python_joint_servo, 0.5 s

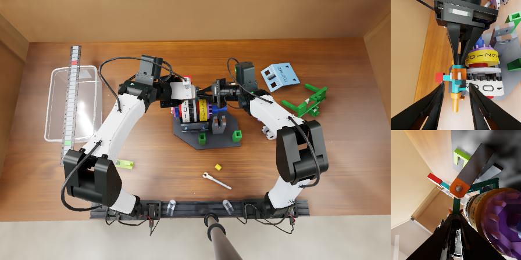R joints 13 110 69 -2 -53 105, 412 -3 146, 21 89 -41, -83 -6 -55, 14. L joints -14 99 79 -37 27 70, 398 62 181, 35 -57 -74, -92 -7 -39, 45. Camera 29 18 894, 30 0 -95, -1 -100 -1
right.servo_j([0.232, 1.916, 1.205, -0.040, -0.929, 1.827])
right.gripper.move(0.014)
left.servo_j([-0.247, 1.720, 1.378, -0.639, 0.467, 1.230])
left.gripper.move(0.045)

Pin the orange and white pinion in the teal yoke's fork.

right.servo_j([0.253, 1.869, 1.125, 0.048, -0.859, 1.832])
right.gripper.move(0.000)
